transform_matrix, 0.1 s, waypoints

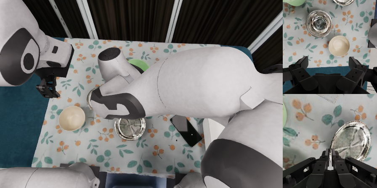R 306 78 80, -22 -11 -97, -90 -37 25, 5. L 318 289 288, -5 1 -100, -100 1 5, 85. Camera 80 7 838, 37 1 -93, 8 -100 2
right matrix: 0.386 -0.895 -0.223 0.306 -0.922 -0.369 -0.114 0.078 0.019 0.249 -0.968 0.080; gripper: 0.005
left matrix: -0.011 -0.999 -0.047 0.318 -1.000 0.011 0.009 0.289 -0.008 0.047 -0.999 0.288; gripper: 0.085

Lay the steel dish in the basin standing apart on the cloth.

right matrix: 0.385 -0.891 -0.241 0.306 -0.923 -0.372 -0.098 0.078 -0.002 0.260 -0.966 0.160; gripper: 0.000
left matrix: -0.010 -0.999 -0.047 0.318 -1.000 0.010 0.009 0.289 -0.008 0.047 -0.999 0.288
